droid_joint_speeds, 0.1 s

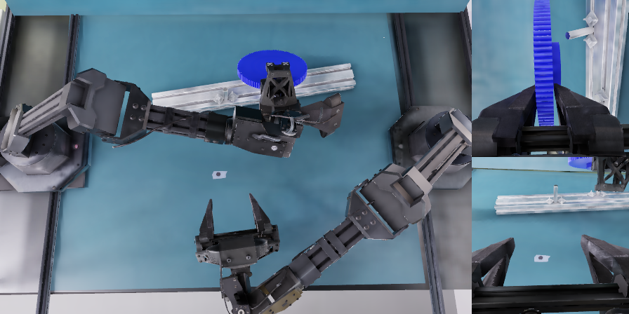R joints 38 57 -51 -67 116 105, -154 21 164, 95 12 -28, 13 -99 2, 72. L joints -9 44 -34 58 93 -12, 106 -65 163, 84 4 -53, -53 -1 -85, 14. Camera -296 15 954, 28 0 -96, 0 -100 0

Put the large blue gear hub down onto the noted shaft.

[0.00, 0.00, 0.00, 0.00, 0.00, 0.00, 0.00, 0.00, 0.33, 0.09, 0.66, -0.02, -0.33, 1.00]
